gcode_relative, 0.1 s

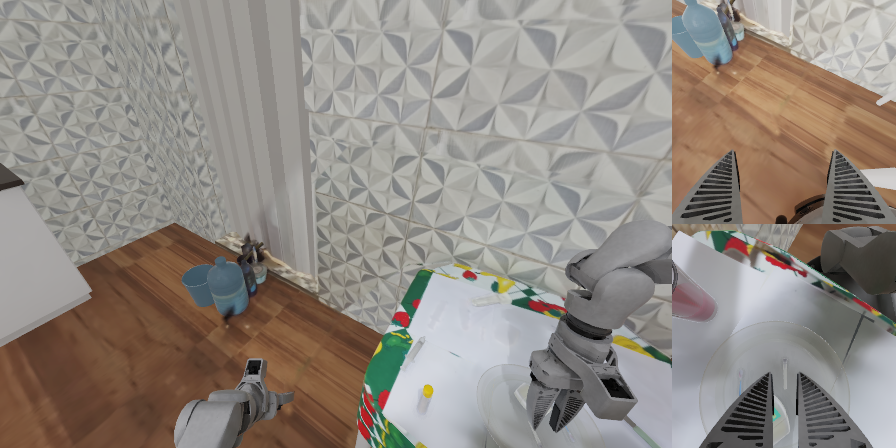R 292 -392 63, -19 2 -98, 9 100 0, 31. L 442 218 -152, 51 -2 -86, -1 -100 2, 119. Base. Camera 47 23 692, 84 1 -54, 0 -100 0

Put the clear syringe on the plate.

T1 G91 G1 X1.0 Y0.2 Z0.7 A0.1 B0.1 C-0.4 S32.2
